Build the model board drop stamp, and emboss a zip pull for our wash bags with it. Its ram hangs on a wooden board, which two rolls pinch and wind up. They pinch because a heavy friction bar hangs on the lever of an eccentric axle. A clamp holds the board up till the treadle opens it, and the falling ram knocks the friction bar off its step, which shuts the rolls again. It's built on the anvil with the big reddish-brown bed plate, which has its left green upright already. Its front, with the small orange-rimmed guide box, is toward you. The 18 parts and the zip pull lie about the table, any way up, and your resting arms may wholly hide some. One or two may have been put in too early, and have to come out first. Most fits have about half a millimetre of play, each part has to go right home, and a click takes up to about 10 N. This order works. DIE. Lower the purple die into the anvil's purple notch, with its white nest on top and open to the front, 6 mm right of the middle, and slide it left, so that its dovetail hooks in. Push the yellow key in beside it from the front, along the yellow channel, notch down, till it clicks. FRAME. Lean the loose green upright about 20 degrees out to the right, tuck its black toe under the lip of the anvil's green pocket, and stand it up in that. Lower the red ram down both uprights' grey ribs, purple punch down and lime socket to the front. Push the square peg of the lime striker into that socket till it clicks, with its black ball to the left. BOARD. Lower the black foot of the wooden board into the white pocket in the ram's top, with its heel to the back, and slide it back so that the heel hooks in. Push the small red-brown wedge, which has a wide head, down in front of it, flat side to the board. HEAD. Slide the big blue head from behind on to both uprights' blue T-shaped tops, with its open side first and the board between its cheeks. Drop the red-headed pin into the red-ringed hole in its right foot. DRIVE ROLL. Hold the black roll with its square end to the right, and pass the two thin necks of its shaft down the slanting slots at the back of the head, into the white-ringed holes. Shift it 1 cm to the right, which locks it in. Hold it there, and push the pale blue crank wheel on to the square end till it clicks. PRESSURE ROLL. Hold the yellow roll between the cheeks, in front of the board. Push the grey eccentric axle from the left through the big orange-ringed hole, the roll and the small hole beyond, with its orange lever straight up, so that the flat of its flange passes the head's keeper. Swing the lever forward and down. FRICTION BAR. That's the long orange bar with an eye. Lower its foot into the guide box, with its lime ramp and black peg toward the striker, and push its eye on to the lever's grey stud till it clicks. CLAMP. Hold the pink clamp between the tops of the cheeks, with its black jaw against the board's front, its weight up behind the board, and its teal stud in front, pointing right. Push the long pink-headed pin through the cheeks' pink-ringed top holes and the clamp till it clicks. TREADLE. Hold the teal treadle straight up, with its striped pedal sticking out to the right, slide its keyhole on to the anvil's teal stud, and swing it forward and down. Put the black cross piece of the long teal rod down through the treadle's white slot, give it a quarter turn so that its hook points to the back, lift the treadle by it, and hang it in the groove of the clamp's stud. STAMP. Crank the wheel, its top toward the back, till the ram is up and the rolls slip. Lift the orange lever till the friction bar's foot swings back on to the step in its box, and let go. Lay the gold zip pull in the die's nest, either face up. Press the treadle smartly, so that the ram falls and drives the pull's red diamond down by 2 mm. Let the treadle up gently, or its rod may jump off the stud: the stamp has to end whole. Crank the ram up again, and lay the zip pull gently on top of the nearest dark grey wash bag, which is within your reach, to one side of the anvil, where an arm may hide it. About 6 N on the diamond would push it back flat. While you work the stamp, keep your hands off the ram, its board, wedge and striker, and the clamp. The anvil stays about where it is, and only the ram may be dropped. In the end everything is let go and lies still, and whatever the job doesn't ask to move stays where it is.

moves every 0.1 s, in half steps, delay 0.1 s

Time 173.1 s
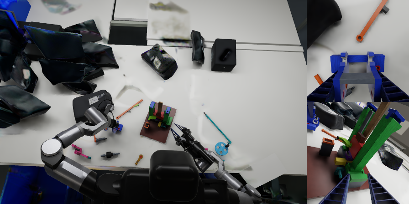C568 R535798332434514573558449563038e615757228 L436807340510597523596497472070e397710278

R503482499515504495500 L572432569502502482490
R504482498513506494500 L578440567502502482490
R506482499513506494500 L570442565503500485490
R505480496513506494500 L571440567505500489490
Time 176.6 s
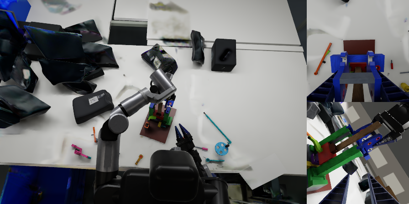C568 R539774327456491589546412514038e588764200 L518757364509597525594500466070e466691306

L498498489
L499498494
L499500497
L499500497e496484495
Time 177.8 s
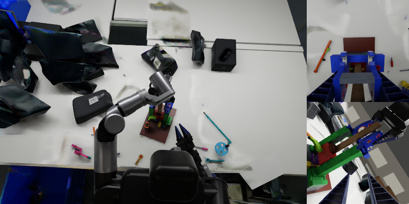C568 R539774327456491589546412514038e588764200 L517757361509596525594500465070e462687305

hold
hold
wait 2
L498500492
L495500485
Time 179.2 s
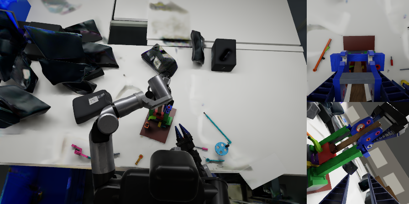C568 R539774327456491589546412514038e588764200 L516757358510596527594500466070e457685305

hold
L501502498
L504504501496500502490
L501504498
L498502496
L497504493
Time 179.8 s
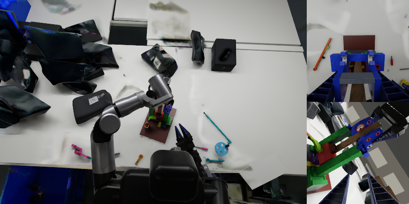C568 R539774327456491589546412514038e588764200 L516757358509596526594500466070e458685305

L498506492
L499504490
L500502488
L498502489
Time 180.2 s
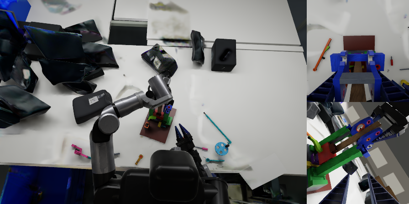C568 R539774327456491589546412514038e588764200 L516757358510596526594500466070e457685305

L494504487
L495506485
L496506483e501490496
L496504483e503488495
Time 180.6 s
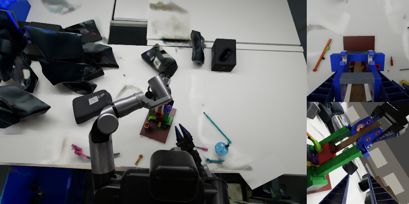C568 R539774327456491589546412514038e588764200 L516757358510596527594500466070e456685305

L498502482494500501490
L494504480493500503490
L491504480493500503490
L493506478493502503490
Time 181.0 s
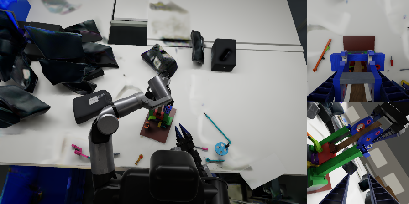C568 R539774327456491589546412514038e588764200 L516757357510596527594500466070e456683304

L495508478
L495506478
L495504478
L494506477
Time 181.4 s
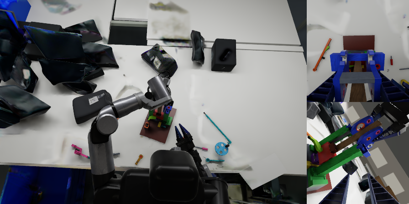C568 R539774327456491589546412514038e588764200 L515756357510596527594500466070e456683304

L491506477
L492510476
L494512477
L495510475495500504490
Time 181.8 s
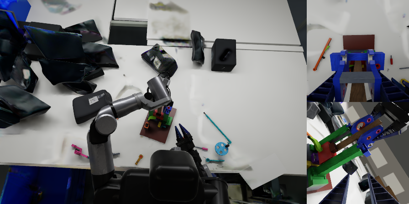C568 R539774327456491589546412514038e588764200 L515756356511596527594500466070e455682304

L495506475493500503490
L494510477493500503490
L498510477493502503490
L504506479494504501490
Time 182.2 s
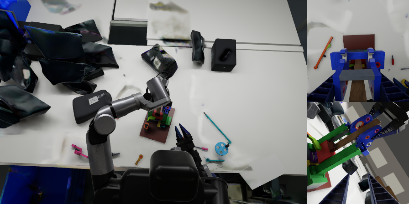C568 R539774327456491589546412514038e588764200 L513756356509596527595500468070e454682304

L509506479494504501490
L510506478494504501490
L510506478494504501490
L509506479494504501490
L509506479494504501490
L510506478494504501490
L510506478496504499490
L515506481489508502490
L523506484485510505490
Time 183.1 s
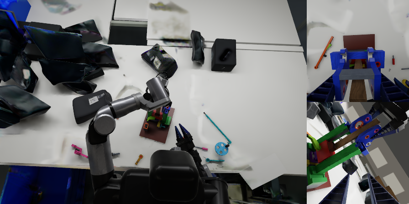C568 R539774327456491589546412514038e588764200 L513757355508596527594501467070e454682304

L526504486486508503490
L521504485493506500490
L514504483495506497490
L516508479495506497490
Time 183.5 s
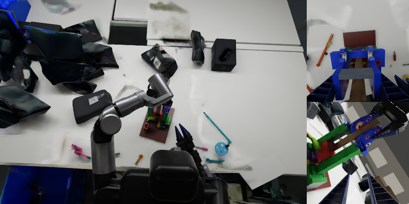C568 R539774327456491589546412514038e588764200 L513757356505598522594502465071e459684305

L520510477497506498490
L520506477497504498490
L519502474495504497490
L516504475495506497490
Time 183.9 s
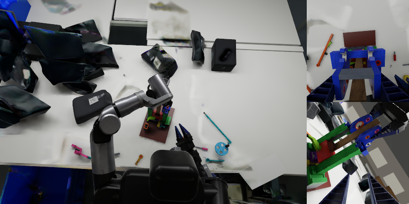C568 R539774327456491589546412514038e588764200 L513757355506597522594503465071e458684304

L511506476495506497490
L515508474495506497490
L517510473494504498490
L519506472494504498490
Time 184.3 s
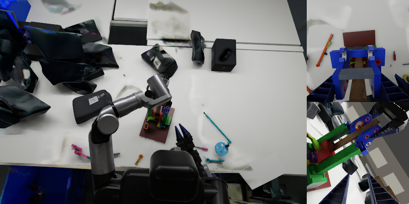C568 R539774327456491589546412514038e588764200 L512757355507597522593502464071e456683304

L520502470494504498490
L515504469494504498490
L510506470494506498490
L514508468494506498490
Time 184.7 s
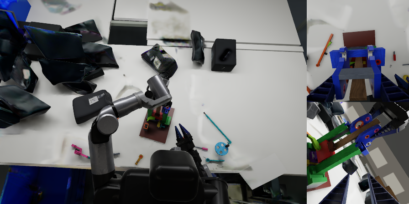C568 R539774327456491589546412514038e588764200 L512757354507597523594502465071e456683304

L516510468494506498490
L517508466493506500490
L517504463493506500490
L516504465493504500490
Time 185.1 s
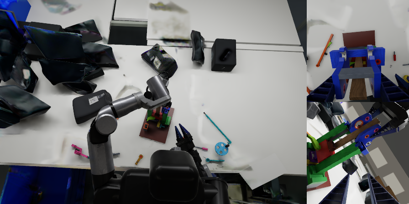C568 R539774327456491589546412514038e588764200 L512756354507597524594502465071e455683304

L515508467491506499490
L514508468491506499490
L515508469491506499490
L515508469491504499490
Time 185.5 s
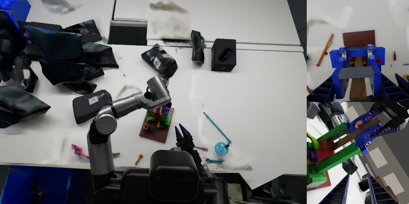C568 R539774327456491589546412514038e588764200 L512756354507597524594502465071e455683304

L515508469491504499490
L516508468491504499490
L516508468491504499490
L515508469491504499490
L516508468491506499490
L522508474488508500490
L529508478483512501490
L532508480483512501490
L528508483489508498490
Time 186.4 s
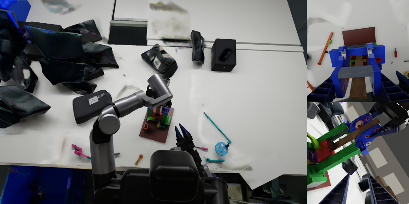C568 R539774327456491589546412514038e588764200 L512757354504598519592503462071e458684304

L522508481493506496490
L522510476493506496490
L526514474493506496490
L527510473493506496490e508492495
L500500500500500500490
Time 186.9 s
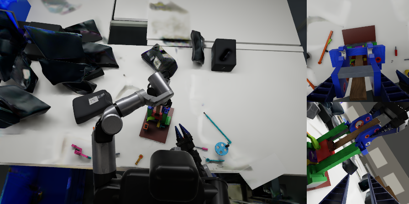C568 R539774327456491589546412514038e588764200 L512757354504598517592503461071e460684305

hold
L505502496
L508502495
L508502495
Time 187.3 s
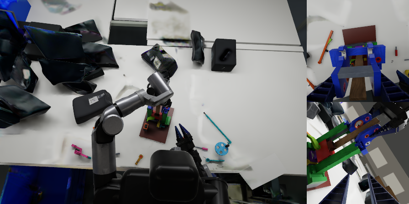C568 R539774327456491589546412514038e588764200 L511757354504599517592503462072e461683304

L507502500497492498490
L506502506493482496490
L506502509492482495490
L506502506495490497490
L505502503
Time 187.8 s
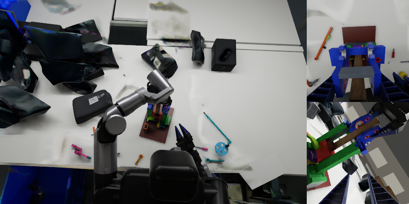C568 R539774327456491589546412514038e588764200 L512757355504599513596500471071e463685304

L504502501
L503502499
L503502499
L504502501
L503502499
L503502499
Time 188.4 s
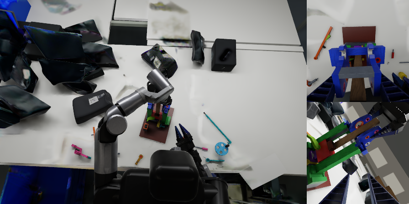C568 R539774327456491589546412514038e588764200 L512757355504599513596500472071e463685304

hold
L503502499500506500490
L501502498499510502490
L501502496499506502490
L500502493
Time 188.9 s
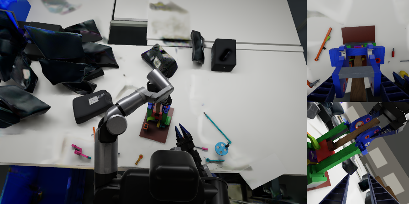C568 R539774327456491589546412514038e588764200 L512757355504599513595500468071e463685305

L498502489
L499502487
L499500487
L499500487e493484496
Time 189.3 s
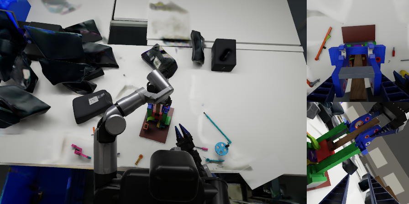C568 R539774327456491589546412514038e588764200 L511757354504599513595501468070e462684304

L499502487e494484494
L497502486
L500500500500500500490
hold
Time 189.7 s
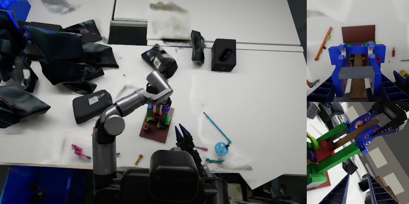C568 R539774327456491589546412514038e588764200 L511757353504599514595500468070e461683304

hold
hold
hold
L499500497500500500524
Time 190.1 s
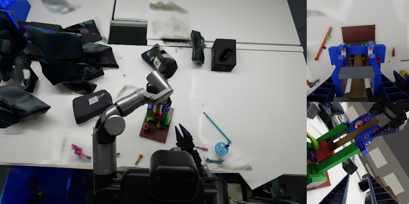C568 R539774327456491589546412514038e588764200 L511757353504599514595500468070e462683304

L499500497500500500524
L498500499500500500520
L497498505
L497498505
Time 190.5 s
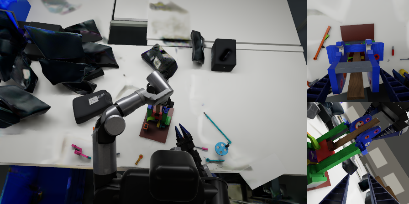C568 R539774327456491589546412514038e588764200 L512757352505599513595500468092e462683304

L497498505
hold
L501504513503498499500
L505510525503496499500
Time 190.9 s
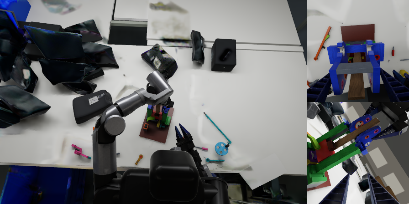C568 R539774327456491589546412514038e588764200 L512757353505599513595500468092e462683304

L508514529503494499500
L505516529502494501500
L505516529
L508518529501498498500
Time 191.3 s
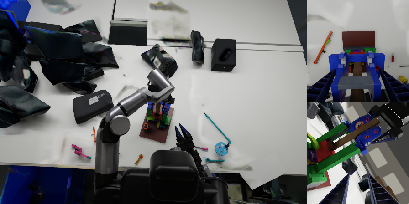C568 R539774327456491589546412514038e588764200 L514759359505599516596500471092e466686304

L502514518
L502512516
Re503500502 L503508509e513512502
L502510511
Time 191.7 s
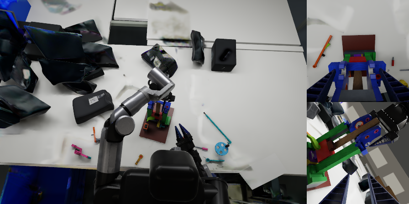C568 R539774327456491589546412514038e588764200 L514761363505598517596500472092e470689305

Re502500501 L500506507e508512503
Re502500501 L502506501e498510503
Re502500501 L501502498e493508503
L502506504500500500500
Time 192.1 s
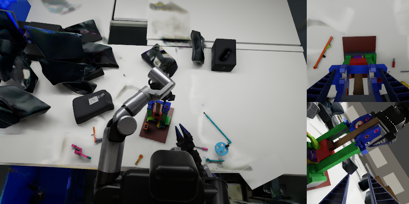C568 R539774327456491589546412514038e588764200 L514761365505598517596500471092e472692305

Re502500501 L503506502e503510502
L502506501
L503510499
L503516499
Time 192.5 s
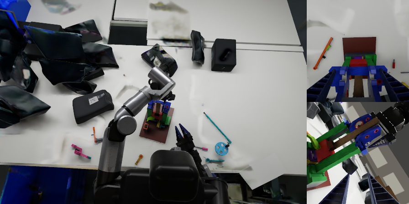C568 R539774327456491589546412514038e588764200 L515762366505598517596500472092e472693305

L501514498
L500514500
L502516501
L500516500
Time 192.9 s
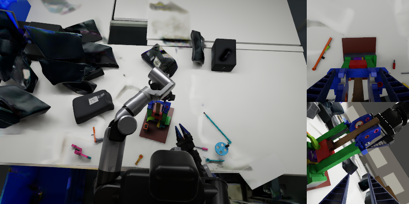C568 R539774327456491589546412514038e588764200 L515764366505598517596500472092e473694306

L500510500
L498504499
hold
L498504499
L498504499
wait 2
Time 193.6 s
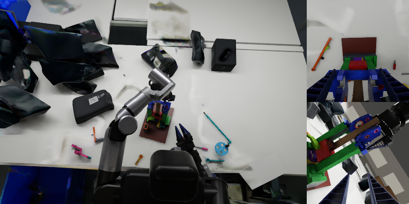C568 R539774327456491589546412514038e588764200 L515765366505598517596500472092e473695306

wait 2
L499500497
L499500494
L497500493
L497500493
